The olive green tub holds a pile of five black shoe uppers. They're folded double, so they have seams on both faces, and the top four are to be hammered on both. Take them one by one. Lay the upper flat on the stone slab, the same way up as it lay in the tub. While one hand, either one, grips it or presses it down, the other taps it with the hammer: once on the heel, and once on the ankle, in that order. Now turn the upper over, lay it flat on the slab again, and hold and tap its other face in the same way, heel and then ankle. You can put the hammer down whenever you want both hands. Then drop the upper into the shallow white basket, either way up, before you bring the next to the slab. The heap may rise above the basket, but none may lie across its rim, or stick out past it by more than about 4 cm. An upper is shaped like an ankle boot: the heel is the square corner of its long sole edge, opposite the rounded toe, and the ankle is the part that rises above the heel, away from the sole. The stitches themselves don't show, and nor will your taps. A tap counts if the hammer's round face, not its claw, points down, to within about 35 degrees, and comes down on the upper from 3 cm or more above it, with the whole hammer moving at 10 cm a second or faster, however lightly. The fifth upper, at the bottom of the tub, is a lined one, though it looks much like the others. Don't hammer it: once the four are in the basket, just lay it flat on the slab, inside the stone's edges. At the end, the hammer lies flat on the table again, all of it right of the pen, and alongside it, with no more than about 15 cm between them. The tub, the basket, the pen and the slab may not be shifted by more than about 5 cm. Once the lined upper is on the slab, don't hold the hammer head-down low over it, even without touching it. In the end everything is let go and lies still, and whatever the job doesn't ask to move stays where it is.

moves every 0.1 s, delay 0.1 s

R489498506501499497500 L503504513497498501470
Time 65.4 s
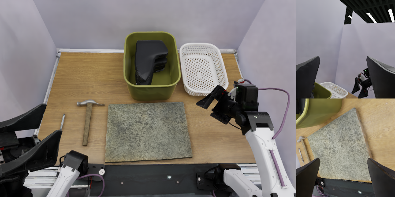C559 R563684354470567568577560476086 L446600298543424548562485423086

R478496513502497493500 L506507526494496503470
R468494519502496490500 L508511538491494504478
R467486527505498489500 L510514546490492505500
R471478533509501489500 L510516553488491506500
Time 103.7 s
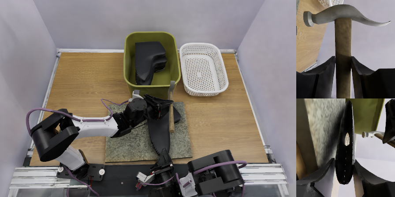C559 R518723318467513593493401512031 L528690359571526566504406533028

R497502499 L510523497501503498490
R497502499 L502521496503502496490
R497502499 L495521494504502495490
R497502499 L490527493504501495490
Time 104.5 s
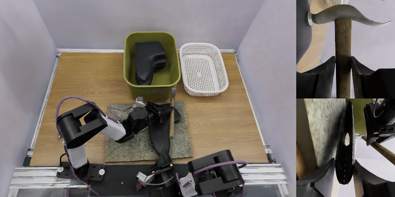C559 R518723318467513593494401512031 L531702359574517565497404529028

R498502499 L502493495495502509490
R497502499 L502492496495501509490
R497502499 L498480497496501507490
R497502499 L493468498498501505490
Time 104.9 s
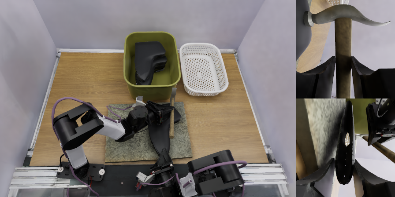C559 R518723318467513593494401512031 L530701359573522564501405531028

R497502499 L490456498499501503490
R497502499 L493458498
R495484495497496504490 L485450499501502500490
R493465491496495509490 L475447499
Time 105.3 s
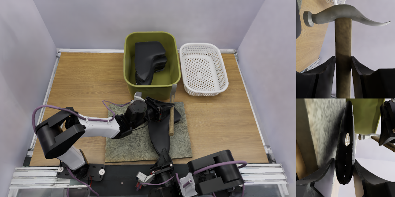C559 R518723318467514593494401512031 L529691358574524563503405532028

R491452487493492516490 L464446498500503502490
R487444483492492523490 L459439497501503501490
R489447486492492525490 L459442494501504500490
R493452489494493523490 L460452492500505502490
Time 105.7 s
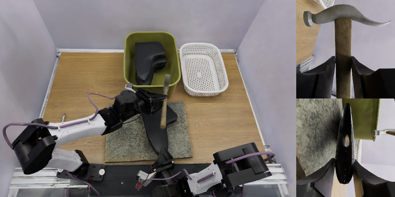C559 R515713316457518588508403524031 L518674359574523563502405531028

R496455495494495523490 L460464490498506503490
R496453499493496524490 L460471489498507504490
R495452503492496526490 L460476488498508503490
R497452508490497527490 L461478487498508503490
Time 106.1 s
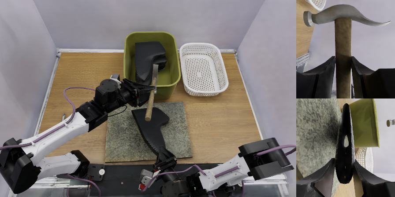C559 R512704314444519580523410537031 L505662359575522563502405531028

R501455513490498526490 L462482485499509502490
R502456514489498525490 L463485484499509501490
R503460515488497523490 L463489483500510501490
R504463514487497522490 L464492482500510501490
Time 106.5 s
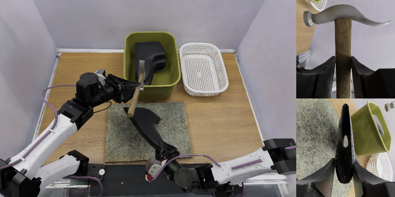C559 R510695317434516573540425552030 L491657360575524562503405533028

R504465514486496521490 L465493482500511501490
R502464512486496521490 L466494481500512500490
R501462512485495522490 L466495480500512500490
R500458511484495523490 L467496479500513500490
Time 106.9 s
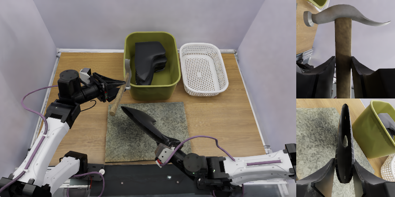C559 R512692322428517567548443567030 L477656360576524561504405532028

R499458508483494524490 L468496477499513499490
R498459505483492524490 L469496476499514499490
R497462502482491523490 L483498478497514498490
R497464501482491523490 L496501479496513498490
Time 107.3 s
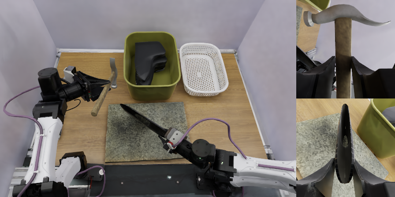C559 R514688326423517561554467577030 L463654360576523561505404529028

R496466499482490522490 L507503480495512497490
R496468498482490521490 L510501480495511496490
R497470498481490520490 L508499484495509496490
R497473498481489519490 L507499485495507496490
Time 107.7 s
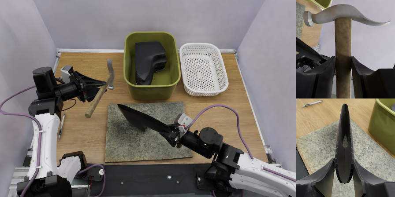C559 R516685329417517554554496584030 L462655358578523558508404528028

R498476499481489519490 L506499487495506496490
R498478500481490518490 L505500491495504497490
R500478502482491518490 L503501494496503498490
R501480506483492517490 L502501497497502499490
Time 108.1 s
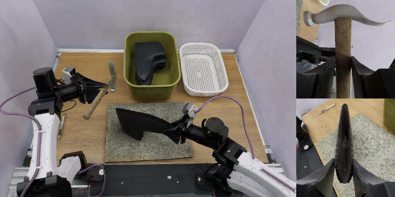C559 R518686331412517544547527584030 L463654355582523553507405530028

R503483508484492516490
R505485511485492516490
R508487513487493515490
R511488515489494515490
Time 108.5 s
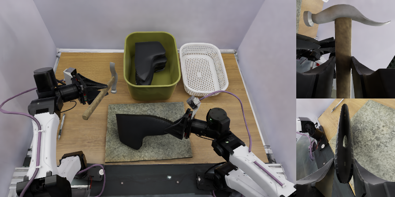C559 R521690334408520534539558571030 L464654354583523551506406532028

R514490516491495513490
R516491516492495513490
R518496517492496511490 L508509495500502501490
R519501516491496509490 L515518489500504501490
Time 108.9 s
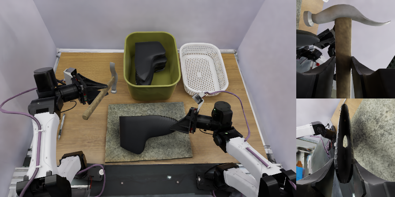C559 R528694338405517527529581552030 L464655354583523551507406533028

R520505514491497507490 L522527485500506502490
R520508513491497506490 L522536484500505503490
R519511513491498505490 L521538488499504503490
R518514513489498504490 L520538492499503503490
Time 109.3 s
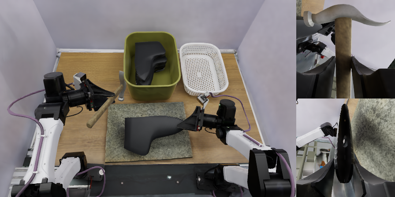C559 R535700340404514523520594529030 L471660347588524541511405531028

R515515512489499503490 L519537493499502504490
R513515512489499502490 L520536493500502504490
R508517509489499501490 L520536493501502504490
R505519507488499501490 L520536493501502503490
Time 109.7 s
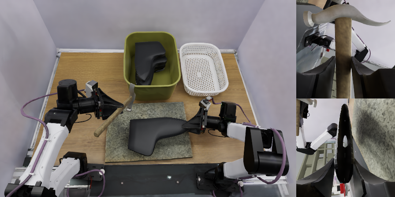C559 R541707342403513521514599503031 L479669341591527531517407531028

R501512506495499500490 L512527500501498502490
R499514506503499499490 L511524501502497502490
R499515507510498498490 L510520503503497502490
R498519507512498497490 L512521500503498502490
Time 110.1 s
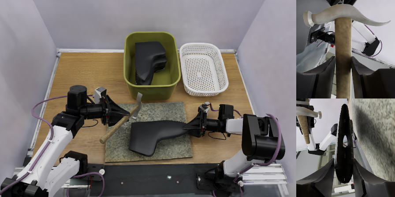C559 R542713342403514519511598486030 L484677337592529525521407531028

R498516506511498497490 L508518502502498501490
R498513505513498497490 L506517505502496501490
R498511506515498497490 L505516506502496501490
R498512506514498497490 L506516505502496501490
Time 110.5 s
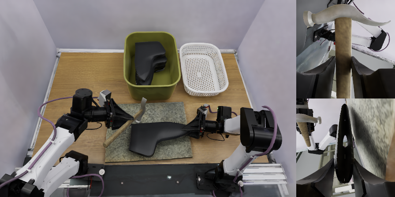C559 R542718342403514519510598484031 L487680335593530522523407529028

R498512505513498497490 L506517504501497501490
R498510505513498497490 L505516506501496501490
R498510505514498497490 L504515506501496501490
R498510505514498497490 L504515506501496501490
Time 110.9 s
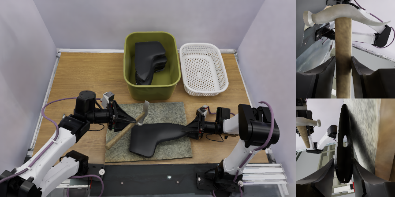C559 R542721342403513519510598484030 L489683333593531519525407529028

R498510505513498496490 L503513506501496501490
R498508505512499496490 L502512507501495501490
R498506505512499495490 L500510508501495500490
R498506506512499495490 L499509508502494500490
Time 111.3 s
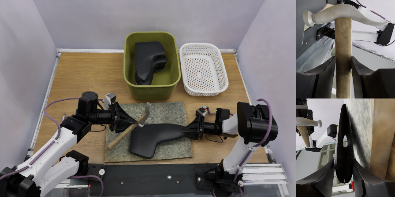C559 R542722342402511519509599486030 L490684332593531518526408529028

R498505506511499495490 L499508508501494500490
R498505506511499495490 L499508508501495500490
R499505506510499495490 L499506507501495500490
R499505506509500495490 L500502506502497500490
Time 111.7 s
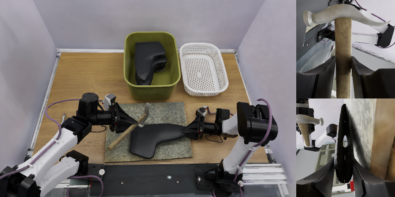C559 R542723342402511518509599489030 L490687333593532520525408530028

R499505507507500495490 L500499504502498500490
R499505507505501495490 L500498502
R500504506503501495490
R500505506502501496490
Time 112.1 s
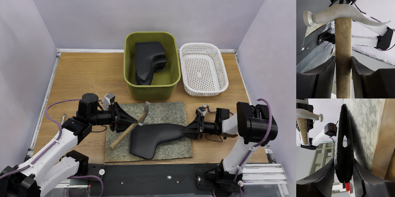C559 R542722342402510518509599494030 L490687335592532523525408529028

R500504505501501496490
R501504503500502497490
R501504502499502497490
R501503501499502498490
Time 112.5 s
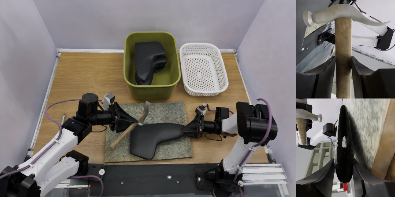C559 R542723343402511518511599497030 L490687335592532523525408529028

R501503501
R501502501
R501502500
hold
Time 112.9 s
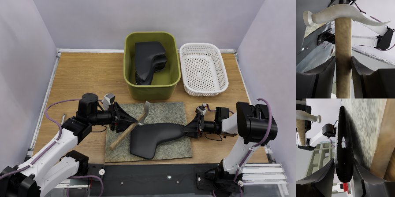C559 R542723344402512518512599496030 L490687335592532523525407529028

hold
hold
R500501498
R500501498
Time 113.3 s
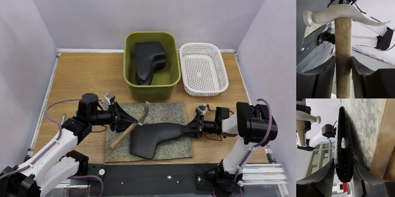C559 R542723344403513519512599496030 L490687335592532523525407529028

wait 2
L496510498500501500490
L492521497501502501490
L489532496501503502490
L487539495502504502490
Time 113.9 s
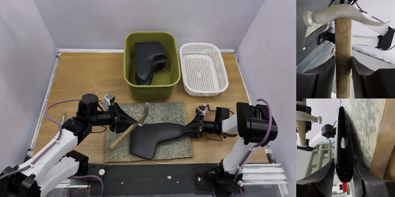C559 R542723344403513519512599497030 L489689334592532522525408529028

L486540496502504501490
L486540495503504500490
L486540494503503499490
L486539493504504498490
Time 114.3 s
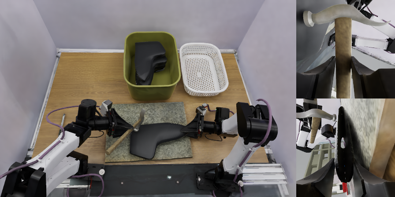C559 R542723344403513519513599496030 L485700334591534521528408529028

L495520495
L502502498498500502490
L509487500496497505490
L509486502494496505490
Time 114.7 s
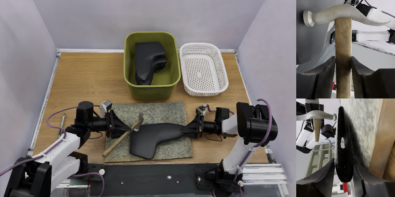C559 R542723343403513519513599496030 L484702333594528519524405521028

L511477496494499504490
L512473490494501503490
L512477487494502503490
L513474481495505502490
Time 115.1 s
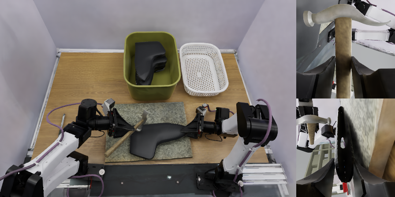C559 R542723343403513519513599496030 L488695330594531516527406520028

L513475479494505502490
L509483485494503502490
L508485481496504502490
L507490479497505502490
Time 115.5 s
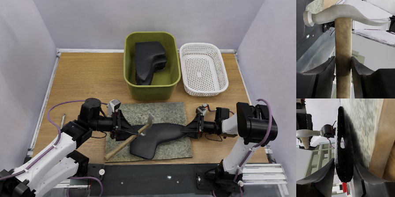C559 R542723343403513519513599496030 L492688323595531507529406519028

L507496473497507502490
L506499469498508501490
L500510477498506501490
L496522484498503502490
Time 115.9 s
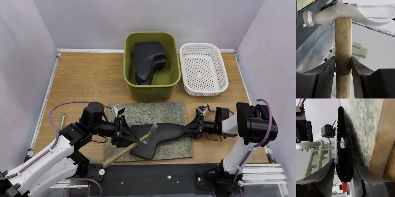C559 R542724343403513519513599496030 L493686313595531497531406516028

L492536493496500503490
L489543498496500503490
L488543502
L487540503
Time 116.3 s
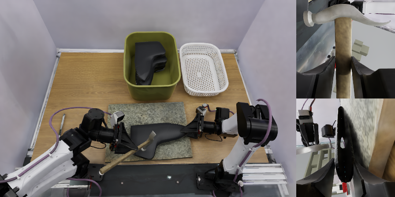C559 R542724343403513519513599496030 L491695310594534495534408519028

L487540501502502498490
L487540499502503498490
L494523498
L502506498497499504490
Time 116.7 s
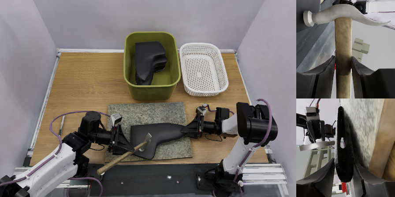C559 R542724343403513519513599497030 L488701310596527494528405514028

L508490499496497507490
L508488501495496507490
L504476506494494506490
L499467511495493504490
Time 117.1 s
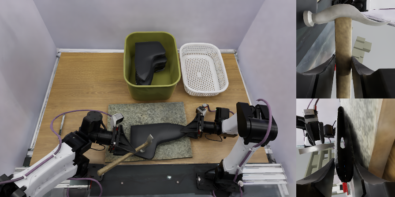C559 R542724343403514519513599496030 L489698309595530493530406513028

L496460513496493503490
L490458517496491502490
L485461521496489502490
L484470518495491502490
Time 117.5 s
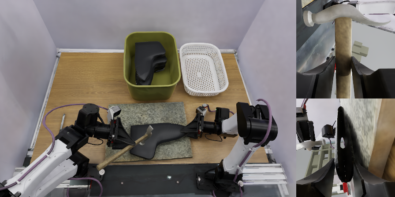C559 R542724343403514519513599495030 L488686314595530500530406515028

L482476519495492501490
L480480520495492500490
L477483524495490499490
L476483526496490498490
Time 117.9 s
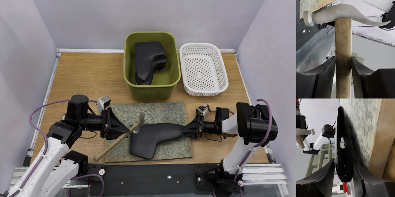C559 R542724343403514519513599495030 L483678323594531514528406520028

L477484524497491497490
L478486523497492497490
R500485501500501500490 L480488520497493496490
R500470501500503500490 L483490518497494496490
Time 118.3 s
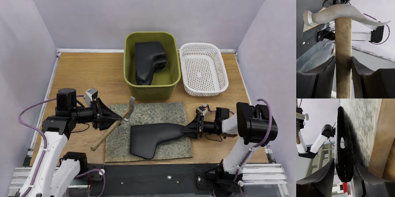C559 R542724343403514519513599495030 L475674334590531529524406524028

R500458501501504500490 L486490514497496496490
R501448501501505502490 L487490514497496495490
R502445498498504505490 L487490514498496495490
R503445495494504507490 L486491516498495495490
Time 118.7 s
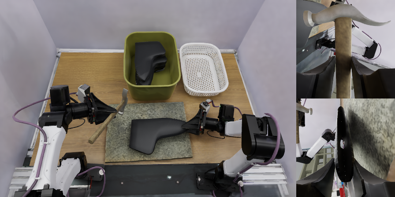C559 R542714346405517526518598502030 L470674341587531538521406527028

R503460494492502507490 L491491510499497495490
R506459495493503508490 L491490512500497495490
R508458497493504508490 L490490513501496495490
R511449499496506508490 L487490517500495495490
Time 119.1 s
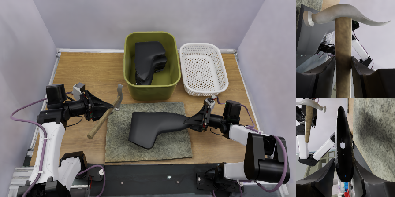C559 R543703346406515531516599499030 L466674345585531544519406530028

R509455498498504507490 L490490514500496495490
R509453499498503508490 L490491514499496495490
R510452501497503508490 L490491516499496495490
R513443503499504509490 L487491519499494495490
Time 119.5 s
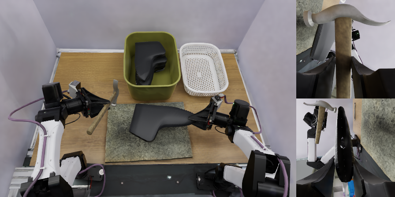C559 R546693346409513539512599496030 L463674350582530549516406530028

R510448502502503507490 L490491515500495495490
R511448503502504507490 L490491515500495496490
R513449505502506506490 L490492515500495496490
R516445509504509506490 L488495516499494496490
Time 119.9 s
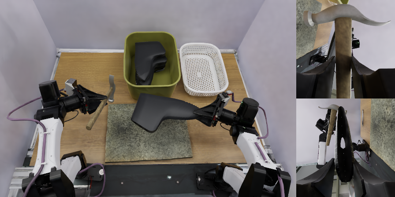C559 R550683348412509547507600494030 L460673355579528554512406531028

R520445516506515504490 L487496518499493496490
R521449521507520504490 L486497519499493496490
R523459527506524503490 L487498518498493497490
R524465531506526502490 L487501517498493497490
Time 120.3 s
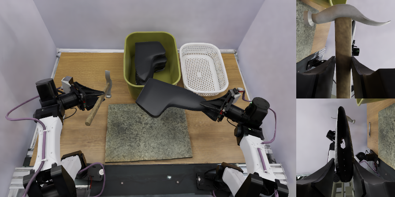C559 R555672352421506560502600494030 L457671359577526559509405530028

R525471533507528501490 L489502515497494498490
R526474535507529500490 L490501514498494498490
R527475535508530500490 L492503511497495498490
R526476535509530499490 L493502508498496499490
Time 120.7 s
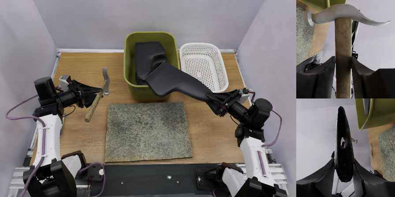C559 R562671361439507579500600492030 L455671362575525562506405530028

R524476534510530499490 L494502506498497499490
R524475534510530499490 L495503505498497499490
R525475534511530499490 L495503505498497499490
R528475535511531499490 L496503505498497499490
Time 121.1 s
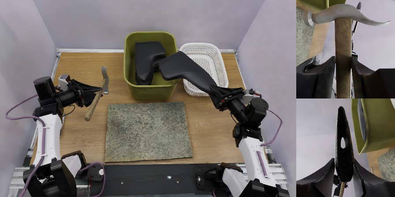C559 R568671370464508593500600491030 L454671363574524563506405530028

R529474536511532499490 L496504504497498499490
R530471536512533499490 L497504503498499499490
R530465535514533499490 L499503501
R532458535516533499490
